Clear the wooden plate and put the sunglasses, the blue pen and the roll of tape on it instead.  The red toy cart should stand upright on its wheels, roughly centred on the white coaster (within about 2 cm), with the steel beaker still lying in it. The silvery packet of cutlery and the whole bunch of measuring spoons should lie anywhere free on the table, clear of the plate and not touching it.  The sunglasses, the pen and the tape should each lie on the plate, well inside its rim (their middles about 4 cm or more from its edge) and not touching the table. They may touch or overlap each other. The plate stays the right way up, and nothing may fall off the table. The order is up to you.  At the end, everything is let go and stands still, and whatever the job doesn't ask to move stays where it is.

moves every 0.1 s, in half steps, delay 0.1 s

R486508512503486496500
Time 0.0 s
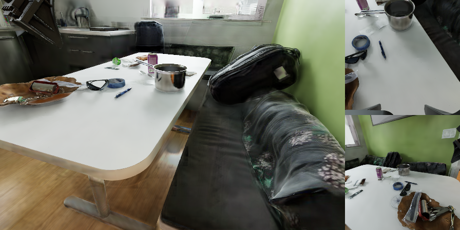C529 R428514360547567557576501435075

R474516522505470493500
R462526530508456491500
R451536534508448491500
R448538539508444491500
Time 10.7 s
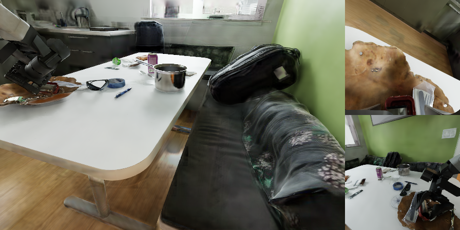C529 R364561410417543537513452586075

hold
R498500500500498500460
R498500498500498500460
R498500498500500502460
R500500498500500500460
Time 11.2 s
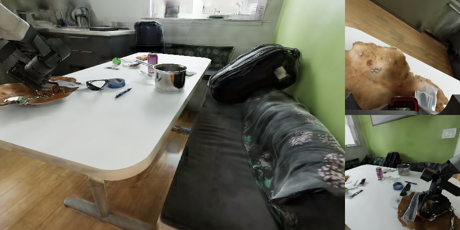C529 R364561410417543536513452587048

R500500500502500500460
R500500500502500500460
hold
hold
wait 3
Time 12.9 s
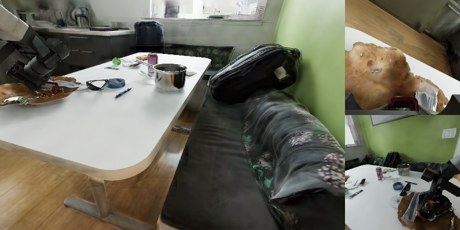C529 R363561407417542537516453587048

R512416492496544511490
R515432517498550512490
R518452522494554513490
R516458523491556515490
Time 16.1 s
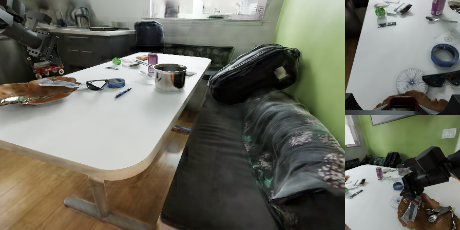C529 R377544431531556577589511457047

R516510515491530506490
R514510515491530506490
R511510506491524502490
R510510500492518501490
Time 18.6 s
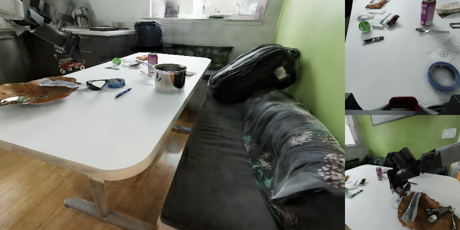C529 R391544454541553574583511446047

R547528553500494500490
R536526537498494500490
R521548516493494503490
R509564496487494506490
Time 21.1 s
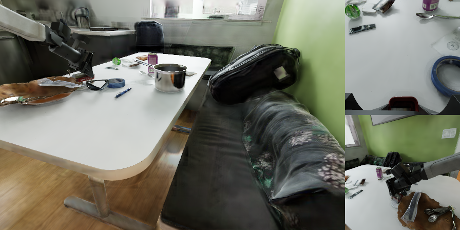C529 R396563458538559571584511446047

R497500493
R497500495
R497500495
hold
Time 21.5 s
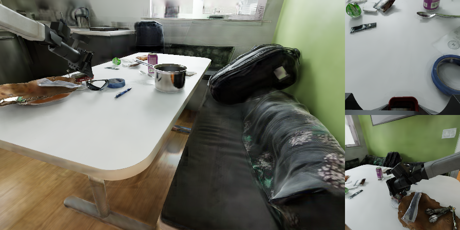C529 R396563458537560571584511447047

hold
hold
hold
hold
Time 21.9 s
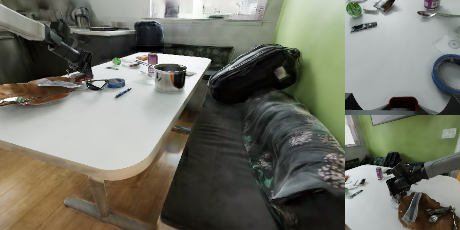C529 R395563458537560571584511447047

hold
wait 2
R502500500500502500520
R502500500500502500520
R502498500500502500519
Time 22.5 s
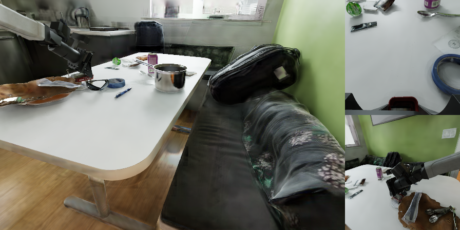C529 R395563457536561571584511448056

R503496505
R502492509
R502490511
R502490511
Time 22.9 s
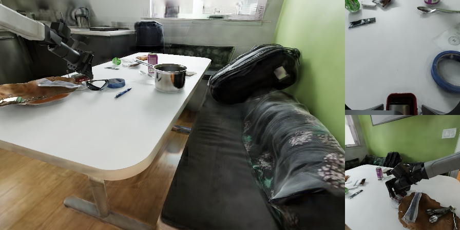C529 R395564456536562569584510447065

R504490511
R496468497497488493500
R489446484490472488500
R481426472484460485500
R476410463481452482500
R475418461477448480500
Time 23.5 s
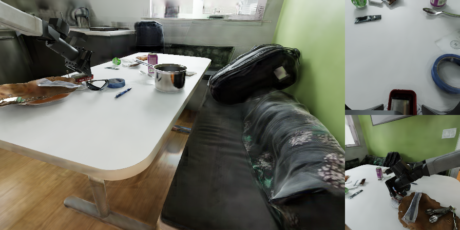C529 R394559454531564570590505456065

R477438457473446479500
R478466453469446478500
R477486447467446480500
R476494443465446479500
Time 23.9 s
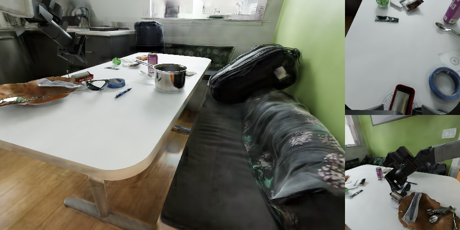C529 R391547450522567571597493477065

R476490443467444480500
R475482447471444478500
R477478449473444479500
R474476453475444479500
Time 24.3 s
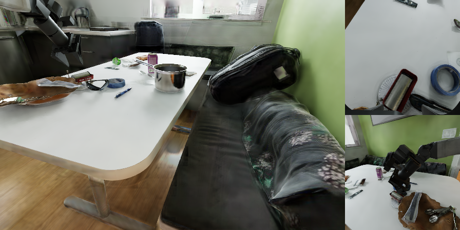C529 R390547443512576564599483502065

R472480454475442479500
R470486452473442479500
R469488447473442479500
R469490447473442479500
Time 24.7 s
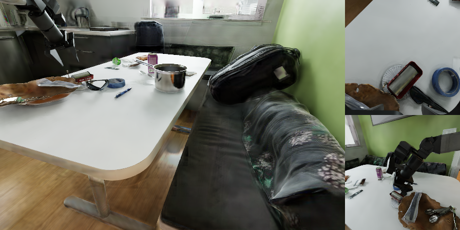C529 R387544437505582557593475527065

R471490448473444479500
R475490451473444479500
R476490453473444479500
R475494449473444479500
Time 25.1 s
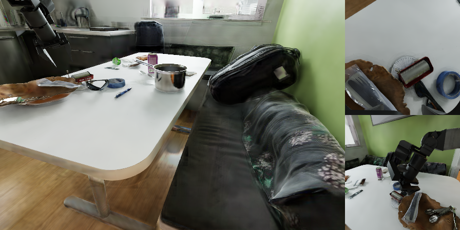C529 R384543431500588548581472552065

R474500442471444478500
R472510440469444480500
R474514440469444480500
R482528446467446480500
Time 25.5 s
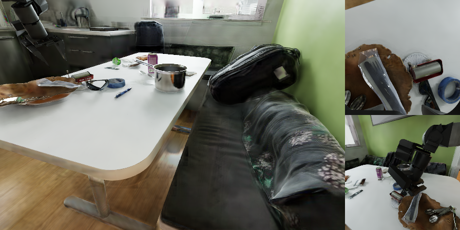C529 R381542425498592538562471573065

R485538450465448479500
R491546462469456482500
R497550473472466485500
R499556482476474489500
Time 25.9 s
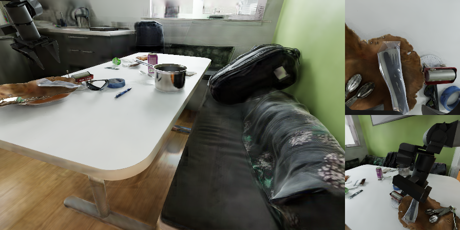C529 R378543420497596528543476587065

R503562486475480491500
R502564488477484492500
R499562492479486492500
R499554492481486492500
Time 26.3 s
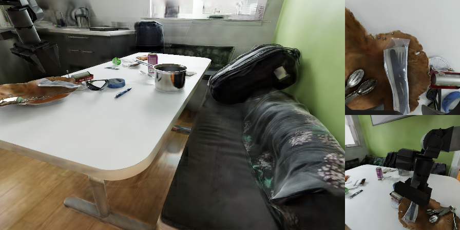C529 R378547419498598522535480591065

R497552493481486492500
R497546495483488495500
R497542493485490495500
R498538491487492495500
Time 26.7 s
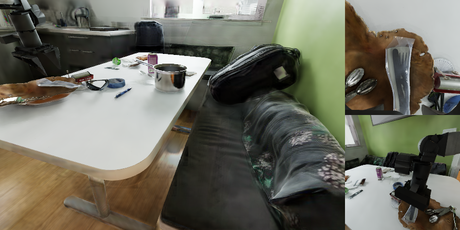C529 R379549419499598518532483593065

R496534491489492496500
R496534491489494496500
R496534491488494498500
R496534491488496498500
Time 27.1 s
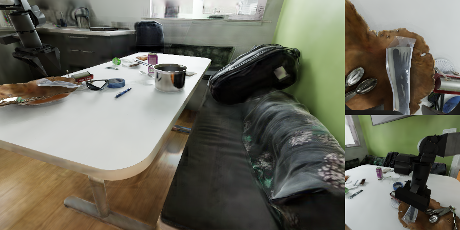C529 R379550419500598517530484594065

R499528494490496498500
R501514496
hold
R501488504
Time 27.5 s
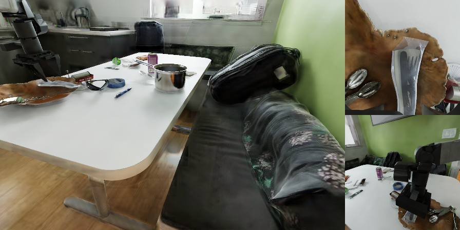C529 R378555417501599511528489595065

R501488504
R499488504
R499490504
R499490504
R499490504
R499490504
R499490504
R501490504
R499490504
R499490504
R499492504
R499492504
R500494502
R500494502
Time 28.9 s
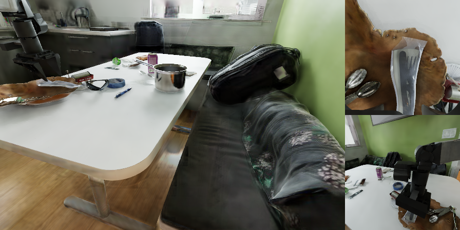C529 R378555418501599512528489595065

hold
hold
R500504498
R500504498
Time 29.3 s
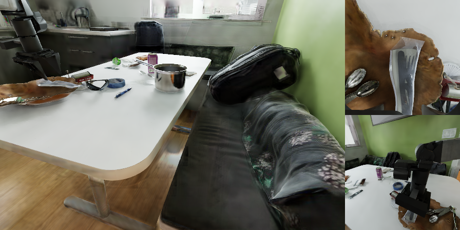C529 R378554418501599513528487595065

R504516503499502506500
R505530507498504512500
R506542509497504516500
R506552511497506516500
R511552508495506513500
R509560506492504509500
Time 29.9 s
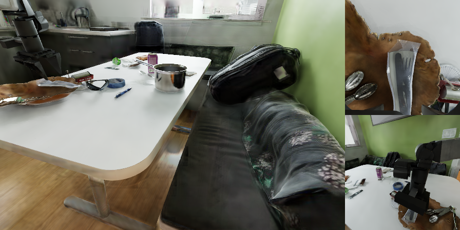C529 R378554420497599515529486595065

R506566501490504508500
R502570500489502506500
R503570496489502506500
R503572492487502506500
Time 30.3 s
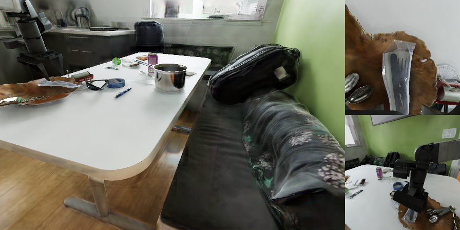C529 R379556421495598517530486594065

R504572491487502506500
R505574487485502505500
R505578483483502505500
R505574483483502503460
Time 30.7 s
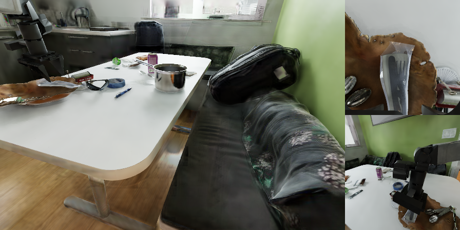C529 R378557422494598517530485594065

R505568483483504503460
R505566483485502503460
R507562483485502503470
R507560483485502503492
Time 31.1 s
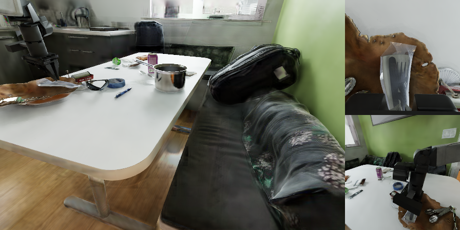C529 R378559422494598516530486594004

R507554485485502503500
R507550485487502504500
R504538489489502502500
R502536488491502502500
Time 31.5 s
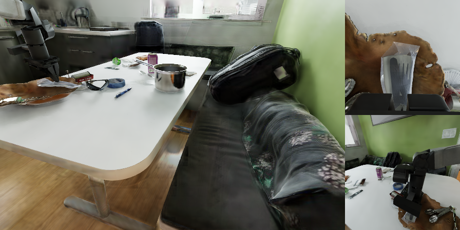C529 R379561421494599515531488594000

R502536488491502502500
R502536488491502502500
R502534488491502502500
R502534488491502502500
R502534488491502502500
R502534488491502502500
R502534488491502502500
R501518486491502502500
R501500484491502502500
R501482482492502501540
R500466480492502499540
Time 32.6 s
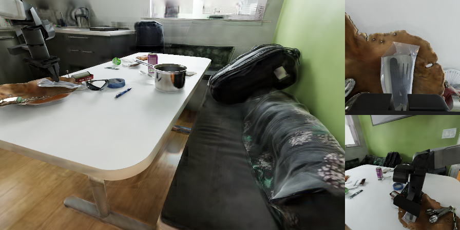C529 R379561421494599514531488594004

R499452482498504489540
R499444482504506480540
R501454486503506482527
R498454489505504487517
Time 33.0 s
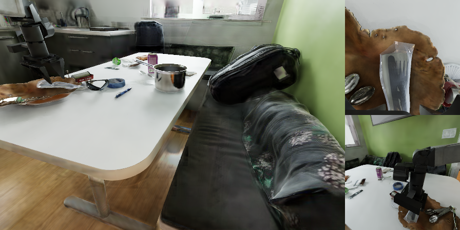C529 R380559419497599512533490594066

R494452497508500491500
R498452500507500493500
R498452500507500495500
R496454499509500496500
